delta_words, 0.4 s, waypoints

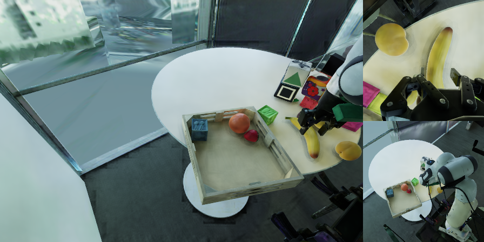R 453 465 395, 0 100 -2, -100 0 7, 60. Camera 503, 0 72 69, 100 0 0

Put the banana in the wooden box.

R right 4 down 20 away 3 tipaway 1 open 1
